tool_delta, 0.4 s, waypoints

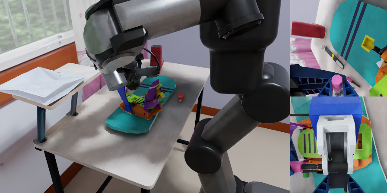R -44 474 996, 13 86 -50, -71 43 56, 20. L -30 441 944, 32 46 83, 12 85 -51, 11. Camera 601, 0 50 87, 100 0 0

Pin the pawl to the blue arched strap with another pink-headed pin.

R500500500500500498494 L490499504500500500489
